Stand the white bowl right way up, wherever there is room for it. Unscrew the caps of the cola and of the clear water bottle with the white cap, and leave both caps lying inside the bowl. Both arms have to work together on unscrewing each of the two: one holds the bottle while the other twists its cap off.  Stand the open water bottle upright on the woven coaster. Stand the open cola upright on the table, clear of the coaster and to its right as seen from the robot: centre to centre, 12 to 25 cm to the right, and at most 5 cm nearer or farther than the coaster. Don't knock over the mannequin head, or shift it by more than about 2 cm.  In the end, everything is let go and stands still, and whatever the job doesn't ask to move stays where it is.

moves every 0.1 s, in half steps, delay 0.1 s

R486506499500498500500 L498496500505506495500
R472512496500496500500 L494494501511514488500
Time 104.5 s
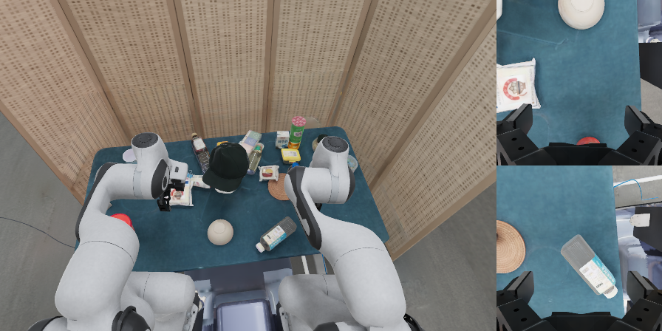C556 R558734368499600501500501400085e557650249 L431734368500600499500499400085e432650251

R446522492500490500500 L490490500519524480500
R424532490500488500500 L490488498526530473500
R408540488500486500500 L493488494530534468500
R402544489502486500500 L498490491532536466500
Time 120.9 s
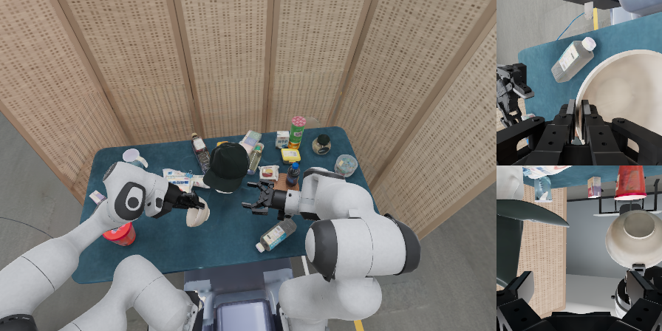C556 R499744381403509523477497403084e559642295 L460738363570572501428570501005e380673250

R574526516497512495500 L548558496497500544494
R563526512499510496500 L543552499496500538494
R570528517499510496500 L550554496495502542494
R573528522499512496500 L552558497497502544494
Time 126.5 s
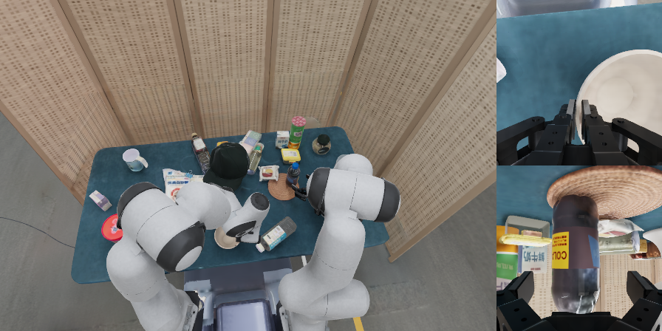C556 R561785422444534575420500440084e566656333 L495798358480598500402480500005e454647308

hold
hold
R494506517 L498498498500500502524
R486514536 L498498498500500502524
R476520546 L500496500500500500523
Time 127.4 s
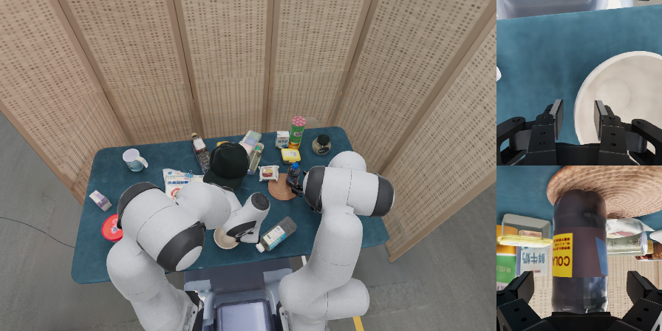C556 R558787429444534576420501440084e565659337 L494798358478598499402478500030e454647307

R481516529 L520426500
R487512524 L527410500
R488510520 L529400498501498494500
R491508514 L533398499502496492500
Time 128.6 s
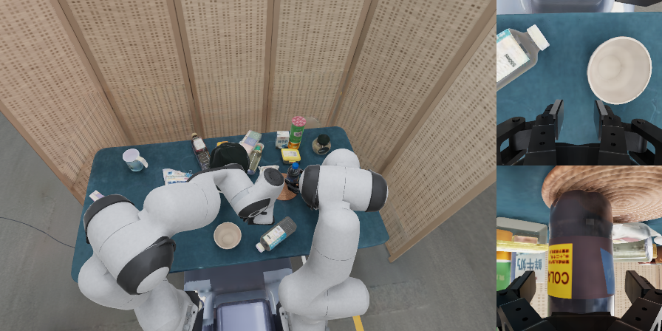C556 R555790434444534575420501440077e563662341 L505766364480598501402480491030e440642297

R500500502500500502460 L558420508499482487500
R500500502500500502460 L559422511499482487506
R500500500500500500460 L561424511499480487500
R498468498500500500460 L563426512499480487500
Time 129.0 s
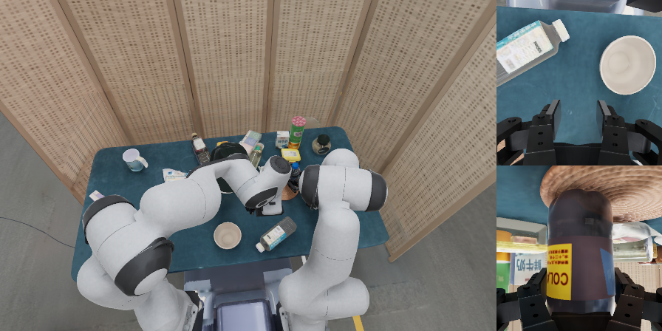C556 R554790434444534575420500440055e563662341 L511756367483599500403483484034e440642296

R499438496500498500460 L566428514499480487500
R493416476500492500490 L565440514496480489500
R487394454502484500490 L563450514496482489500
R482384433504478501490 L561460513496484491500
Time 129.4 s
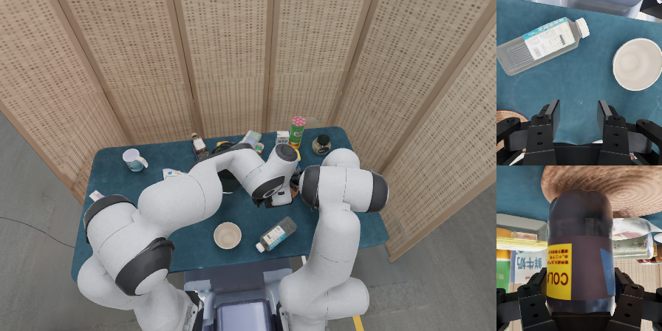C556 R554787434443536574421500439054e563660339 L519745371488599501404488473036e441642297

R487404436504484501490 L548474506495488493500
R487422419503480503490 L548476504495488493507
R482440404502476502490 L552476505496486491507
R477450389502470502490 L556470508496486489500
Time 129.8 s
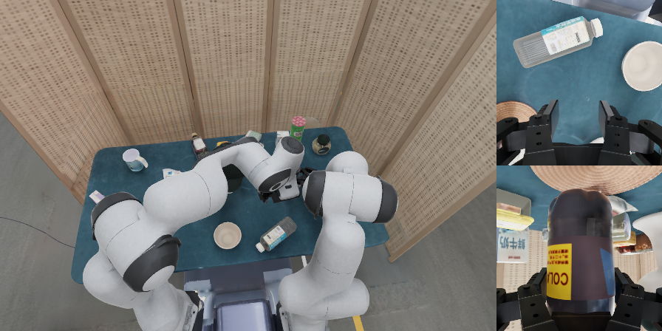C556 R552777428436537568427500432054e563654330 L524741374489599501406490467041e444643298

R480454406505474505490 L548474506496488491500
R478450403507474508490 L550474507496488491500
R475450398507470508490 L553476509496486491500
R471450387507466508490 L559474513496484489500
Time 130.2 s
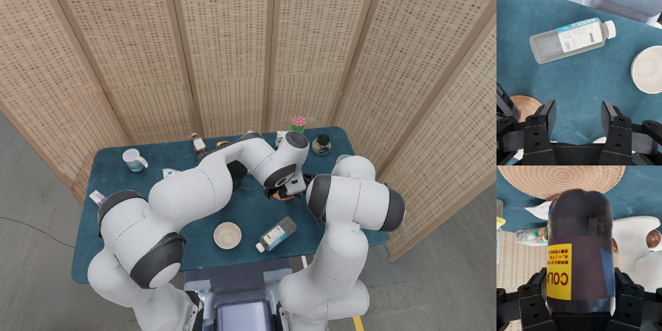C556 R549776416428538558437500423054e564650324 L529738377492600501408493461043e446643300

R476452405507472508490 L552478507496488491500
R476452403507474508490 L552480507496488491500
R474452402507472508490 L552482507496488491500
R473452400507470508490 L552484507496488489500
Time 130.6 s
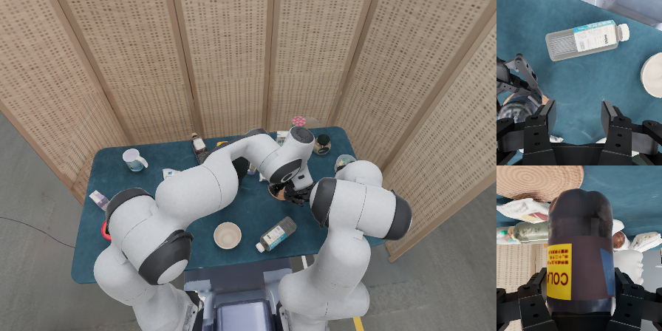C556 R547774406422539549447499415054e565649320 L533736379494600501410495456043e449644302

R473454406506474510490 L548484506496488491500
R479458426506482510490 L538488502496492491500
R481460435507484508490 L534488501496492491505
R483462439509484508490 L531490499495494493505
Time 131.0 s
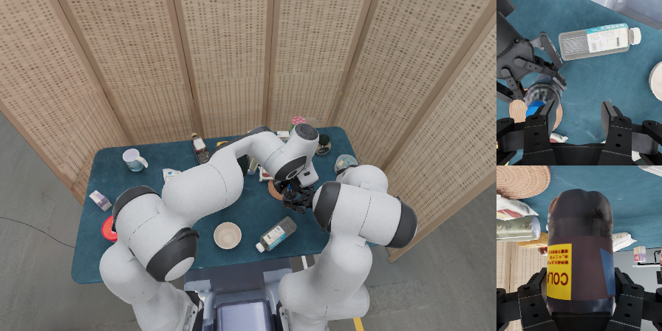C556 R544772395416539538458498409054e566647315 L538735382496600502413497451044e452645304

R482462443509484508490 L529488498495494493500
R483462445509486508490 L528488496495496493500
R484464450509488508490 L526490495495496493500
R486464450509488508490 L526490493495496493500
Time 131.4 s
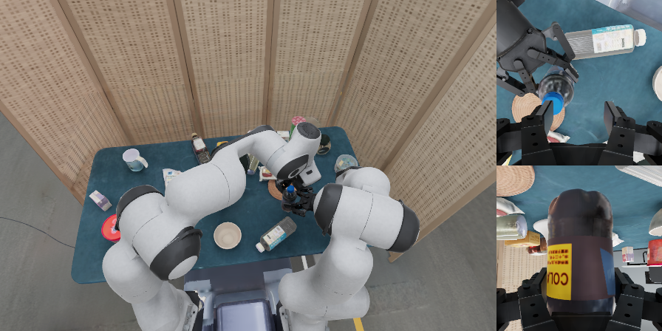C556 R543771391414539534463498407054e566646313 L540735383496600502414498449048e454646304

R486466452509488508490 L524490493496496491500
R488466452509488508490 L524490493496496491500
R487466456509490508490 L522490494496496491500
R490468461508492510490 L522490494495498493500
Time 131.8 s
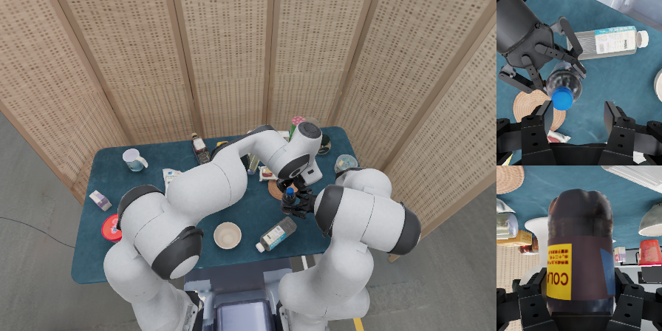C556 R542771388413539530466498406054e566646312 L541735383496600502415498448048e454646305

R491468467508494510490 L520490494495498493500
R490470469509494508490 L520490492495498493500
R492470472507496508490 L518492492495498493500
R492470472507496508490 L516490491495500493500
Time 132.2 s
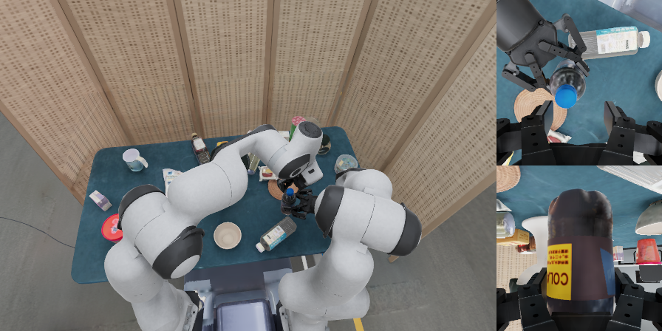C556 R542770387412538530467498406054e566645311 L542735383497600502415498447048e454646305

R493474474507496508490 L514492493495500493500
R496480483505498505490 L509494496
R498490491 L505498497
hold
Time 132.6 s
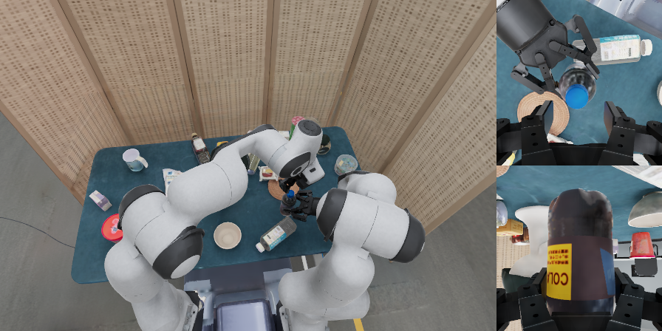C556 R541767383411534529469500405054e566644308 L544733382500600500416500446048e455646305

hold
R500504502
R500506502
R500506502
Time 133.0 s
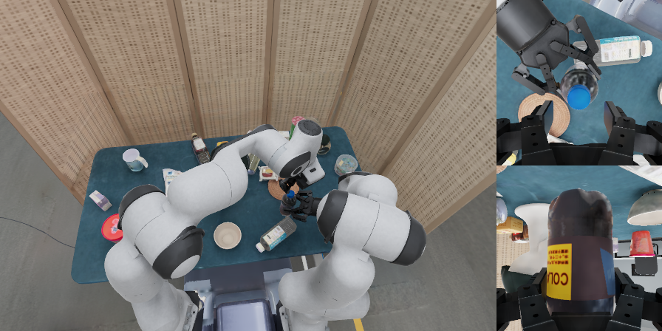C556 R541766383411534529469500405054e566644307 L544733382500600500415500447048e455646305

R500506502
R500506502
R500506502
R500506502
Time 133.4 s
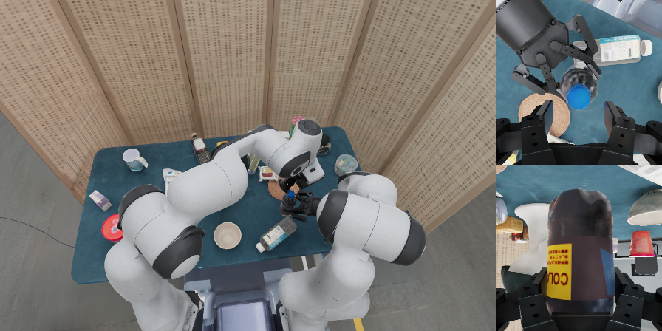C556 R541766383411534529469500405054e566644307 L544733382500600500415500447048e455646305

R500504502
R499504504
R499502504
R501500504
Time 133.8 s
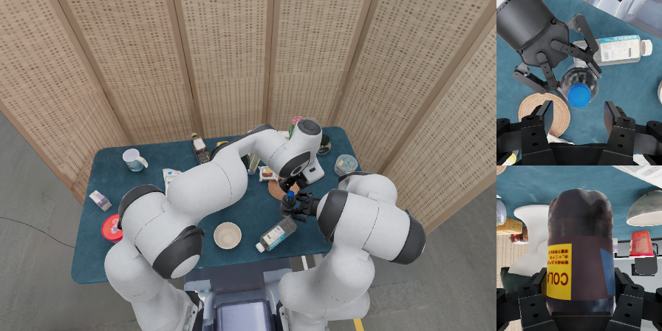C556 R541767382411534529469499405054e566644308 L544733382500600500415500447048e454646305

R501500506
R501498506
R499500504
hold
hold
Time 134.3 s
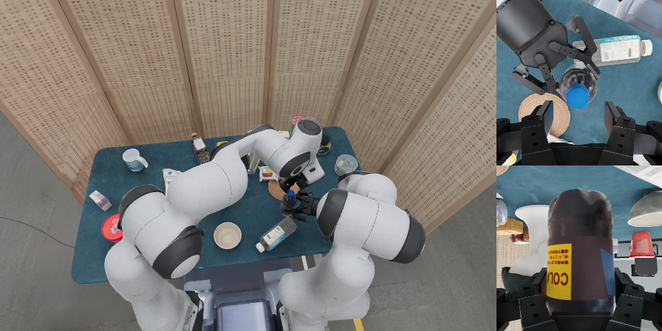C556 R541767383411534529469500405054e566644308 L544733382500600500415500447048e455646305

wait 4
L500516502
L502530502
L502542502
L503548505
L503544505
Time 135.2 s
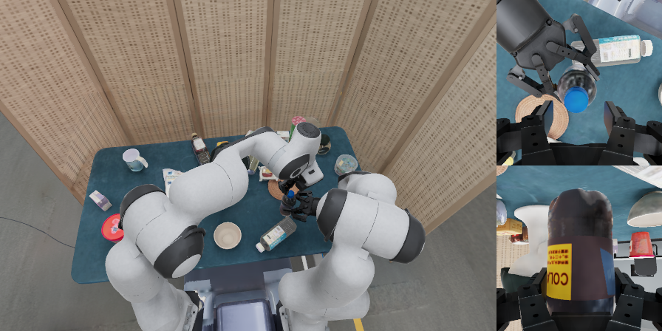C556 R541767383411534529469500405054e566644308 L543736382500600499415499447048e455646305

L503538505
L503530505
L503524505
L503518505
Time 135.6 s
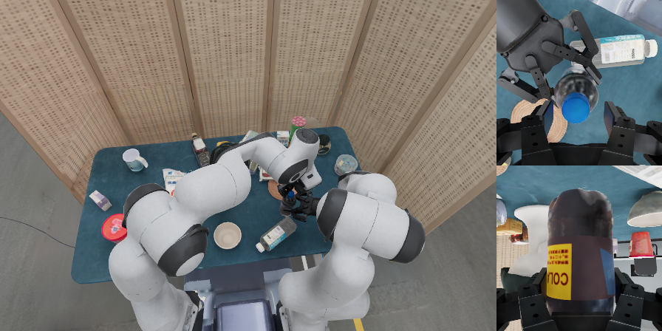C556 R541767383411534529469500405054e566644308 L543743382499600499415499447048e457647306

L503514505
L503510505
L503506505
L503502505
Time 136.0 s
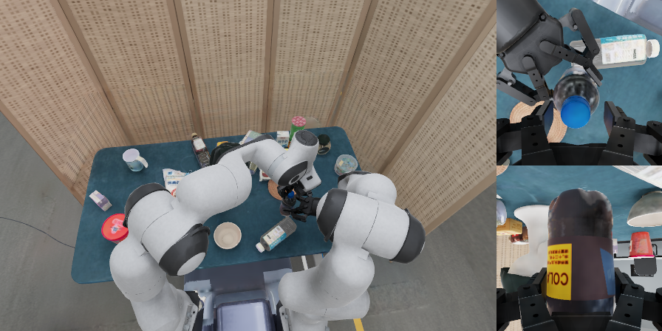C556 R541767383411534529469500405054e566644308 L543745382499600499415499447048e457647307

L503500505
L503500505
L503500505
L502502502500500500460
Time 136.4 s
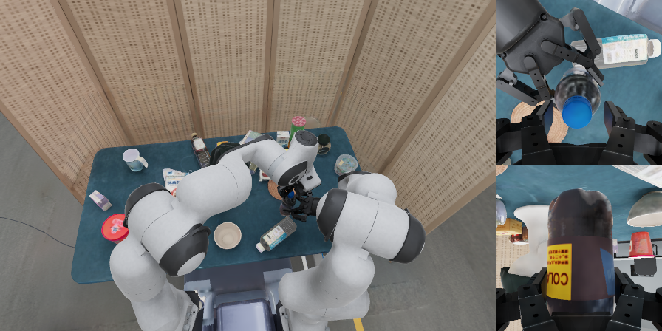C556 R541767383411534529469500405054e566644308 L543745382500600499415500447048e457647307

L500504502500500502460
L500504502500500502460
L502502500500500502466
L500502500500500502473
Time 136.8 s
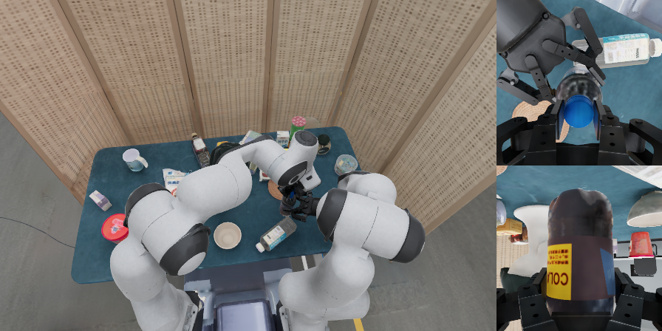C556 R541767383411534529469500405054e566645308 L544746382500600500415500447027e457647307

L500502500500500502473
L500500500500454502473
L500500500500408502490
L500500500500370502490
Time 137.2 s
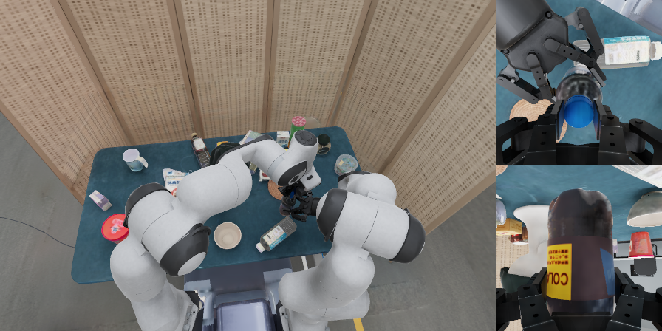C556 R541767383410534529469500405054e566645308 L544746382500600499421500439027e457647307

L500500498500354502490
L500498498500350502490
L500498498500388502490
L500498498500386502490
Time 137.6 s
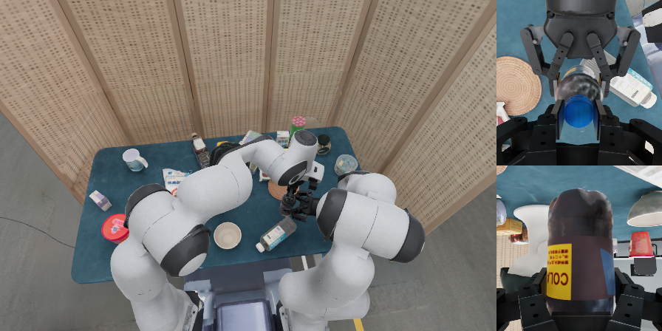C556 R541767383410534529469500405054e566645308 L544746383500600500477500403027e458647306

L500498498500374502490
L500498498500356502490
L500496498500346502490
L501498496500348502490
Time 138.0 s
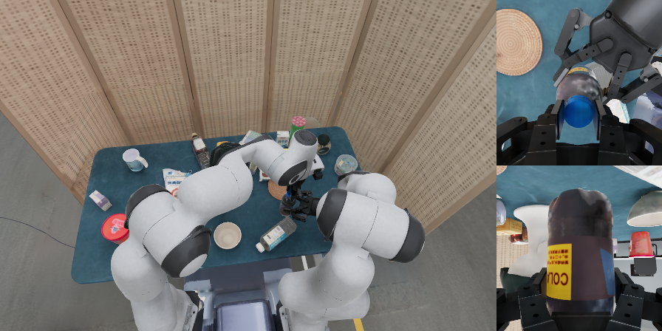C556 R541767383411534529469500405054e566645308 L544745383501600500539500408027e458647306

L499500496500386502490
R498494500 L499502496499384504490
R498494500 L499502494497372503490
R498494500 L499494494498392502490e495500505
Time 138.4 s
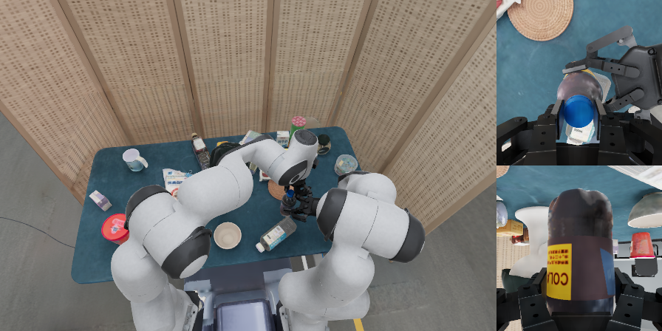C556 R541768383411534529469499405054e567645309 L544745383501600500586499450027e458647306

R498494500 L499486494497422503490e493498505
R498494500 L499474494499442504490
R496496499 L499460494499448504490
R497498497 L499450494501448504490
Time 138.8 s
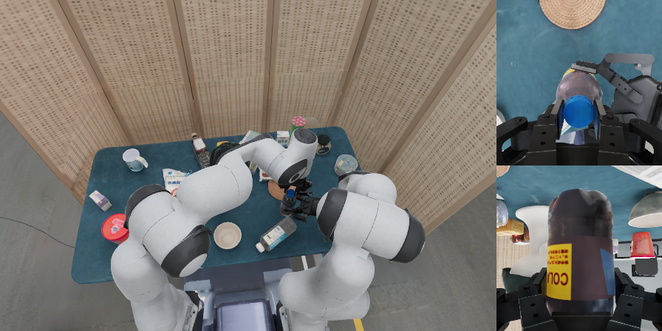C556 R541767383411534529469500405054e566644308 L544744383501600499599499488027e458647306

R498502498 L497442493501450504490
R499508496 L499440494501456504490
R499510494 L500444492501462504490
R499510494 L497458493501472504490
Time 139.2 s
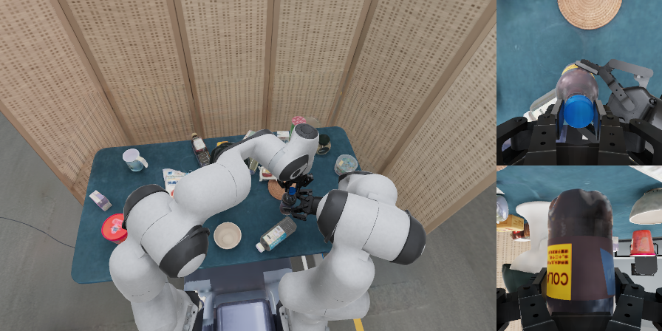C556 R541766384410533529469501405054e566644307 L544739383502600499599499511027e457647306

R499510496 L493472492501482504490
R501510496 L491480492501490504490
R500508498 L491484492501494506490
R502508500 L491484492501494506490
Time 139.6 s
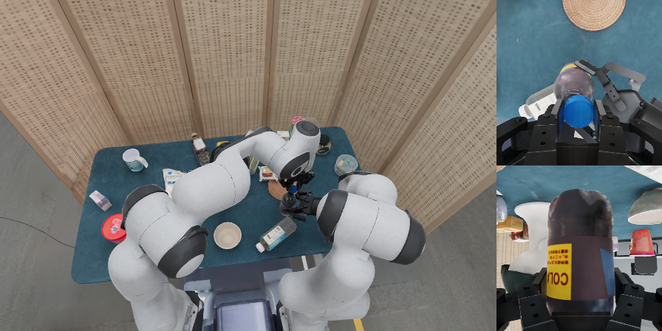C556 R541766383410533529469500405054e566644308 L545737383502600499598498518027e456647305

R502506500 L491484492501494506490
R502504500 L493484496503496505490
L494486499
L494492501
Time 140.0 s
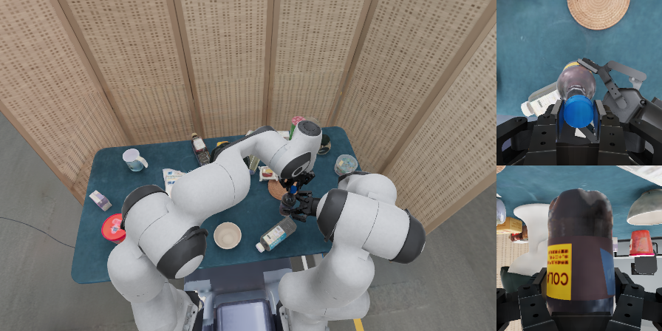C556 R541767383410533529469499405054e566644308 L544735382500600499598500520027e456647305

L496498501
L497502503
L500504502
L500504500
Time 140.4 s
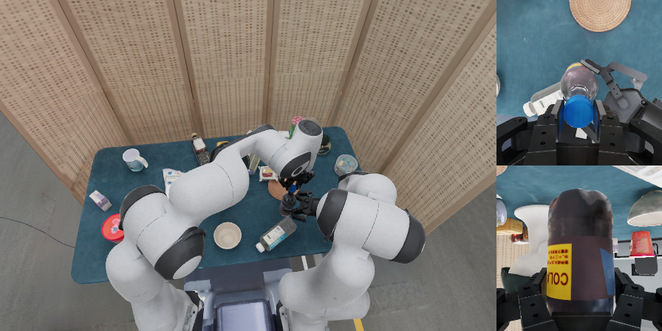C556 R541767383411534529469499405054e566644308 L544734382500600500598500521027e455646305

L500504500
L500504500
L500504500
L500504500
L500504500
L500504500
L500504500
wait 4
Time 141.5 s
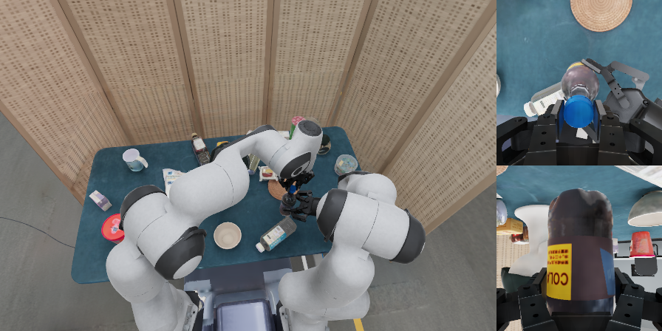C556 R541767383411534529469500405054e566644308 L544734382499600500598501521027e455646305

hold
R518504520500510500490 L491506496500512500490
R536508543500520500490 L479512491500522500490
R553512565500532500490 L466516487500532498490
R563516579500538500490 L459516483500538498490
R565520580500538502490 L455514480501538496490
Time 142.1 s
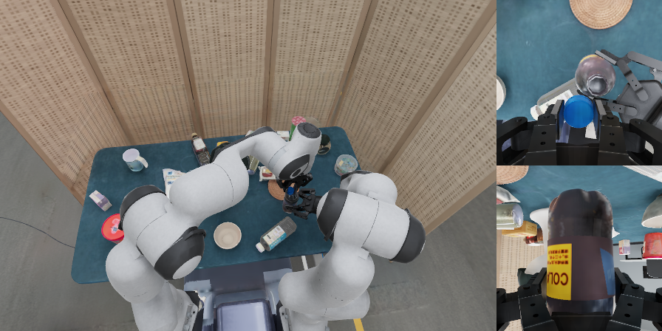C556 R545767388414535537461500408054e567645309 L541737382497600499599503511027e455646305

R567522580500538502490 L453510480501538494490
R569524580500540502490 L454510478501540494490
R569524578500538502490 L456510478501538494490
R569524578500538502490 L454512478501540494490
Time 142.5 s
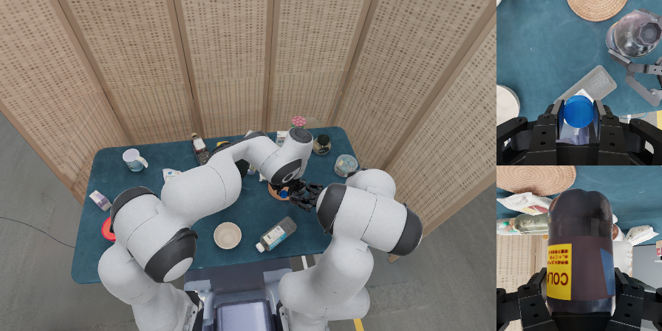C556 R554769400422535552445501417054e567646313 L535740379497600499600503492027e451645303

R570524581502540502490 L454514478501540494490
R569524578502538502490 L455512480501538494490
R571526579500538502490 L455512480501538494490
R570526581500538500490 L453512480503540495490
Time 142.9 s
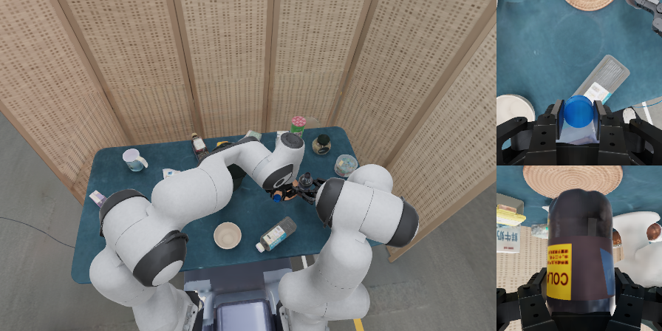C556 R563771410433534566430500429054e568648318 L529743376497600498596502474027e446643300

R567526580500538500490 L455512482503538495490
R564528581500538500490 L453512480501538494490
R564532581500538500490 L453512482501540494490
R563534579500536500490 L455512482502538492490
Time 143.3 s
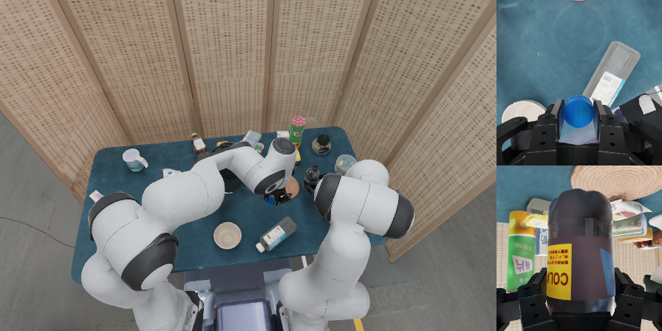C556 R573773421447534577418500443054e568651324 L523746373497600499590502456027e441642298

R558548572500532500490 L449516481502544492490
R553562565500530498490 L443518478502548492490
R540568550498522498490 L438522474501554494490
R529572537499516496490 L437522472501556494490
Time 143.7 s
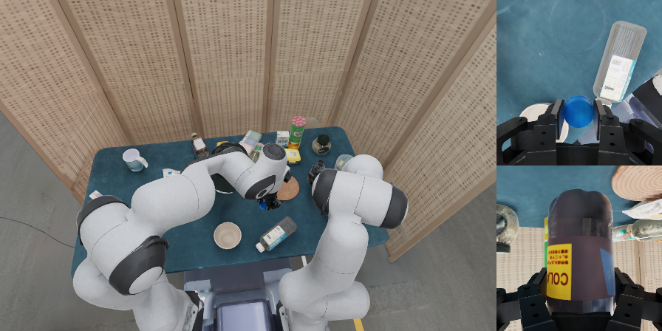C556 R581778431459533585410499457054e569655330 L516749371497600499578502437027e436642296

R521566525499510496490 L437522472501556494490
R516558520501508496490 L437522472502556492490
R513546515503506497490 L437522470502556492490
R512538513505506497490 L437522470500556492490
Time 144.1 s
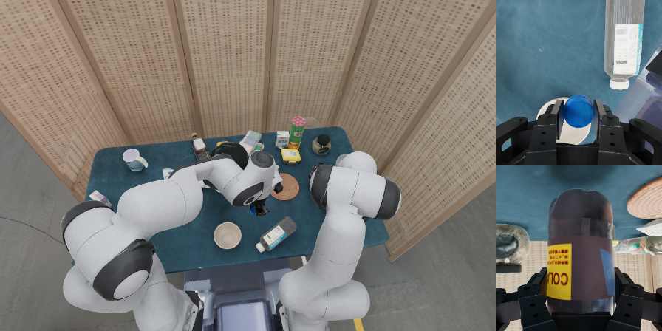C556 R583786433462535586408498460054e569659337 L508753368496600499560502420027e431641293

R510528510505504497490 L439520468500556492490
R508522510506504499490 L441520469500558492490
R508512510506504499490 L443524469500558492490e438508466
R509508508506504499490 L443528469500558490490e442508467
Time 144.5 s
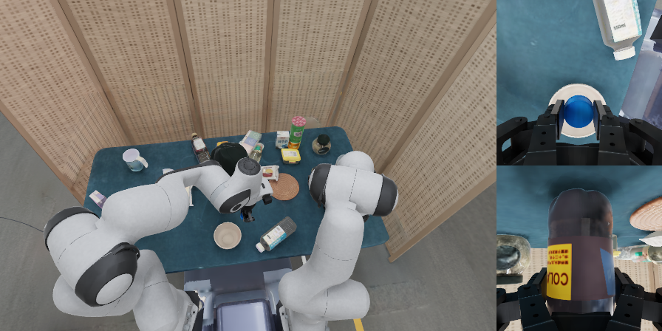C556 R583791434463537585408498461054e569662340 L498758363496600499532500405027e423642290

R509504508507504497490 L449548472502550490490
R509502508507504497490 L452564477502544492490
R509502508506504499490 L459570481502538492490
R507502506506504499531 L472580486501528494490
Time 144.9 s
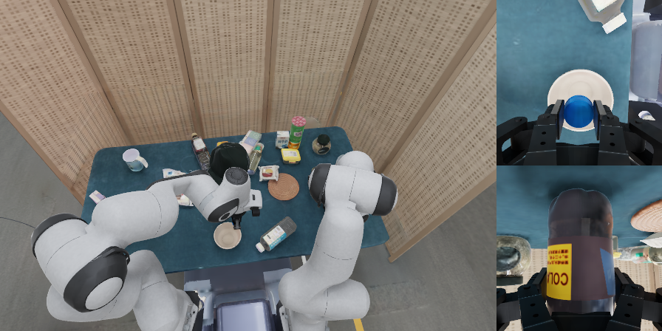C556 R583791434464536586408499461054e570663341 L490765359497600499507500400027e419642288

R507502504504502499531 L483586494501520494490
R508502500504502499531 L490596500501514496490
R507504497502502500524 L493578505500510498490
R504508493498500500516 L498582508
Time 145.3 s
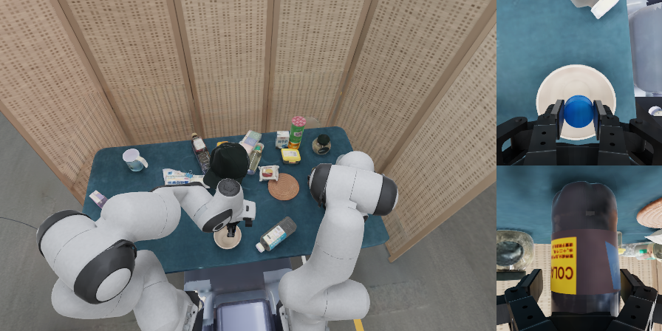C556 R584790435465534587407500462073e570663341 L486777357499600500496500400027e423642291

R500510490498500500507 L504584509
R498510489 L508572510
R508500465 L507568508
R519488439 L506562510
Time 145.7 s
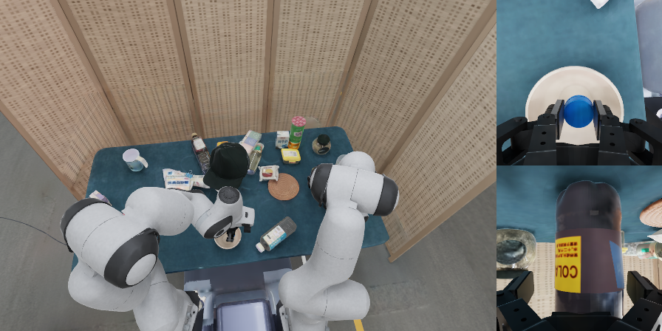C556 R585790435465533588407501463085e571663341 L486788356499600500494500400027e432642298

R518486436 L506544511
R518472416 L503536513
R513460404496496499500 L505530513
R509452393497494497500 L505526515
